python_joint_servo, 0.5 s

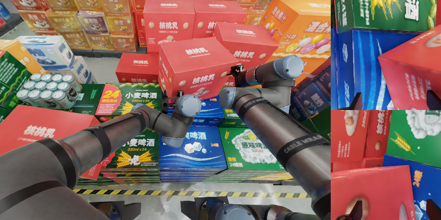R joints -93 -91 -115 -28 97 80, 592 -389 1174, 59 8 -80, -79 -11 -60, 88. L joints -120 -104 -115 -17 106 -113, 521 -113 1080, 60 -1 -80, 80 -2 60, 87. Camera 90 -10 1671, 56 -4 -83, -4 -100 2
right.servo_j([-1.629, -1.588, -2.005, -0.486, 1.689, 1.402])
right.gripper.move(0.088)
left.servo_j([-2.090, -1.822, -2.007, -0.303, 1.858, -1.980])
left.gripper.move(0.087)

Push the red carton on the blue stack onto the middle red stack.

right.servo_j([-1.631, -1.588, -2.005, -0.486, 1.691, 1.400])
left.servo_j([-2.088, -1.821, -2.011, -0.291, 1.859, -1.988])
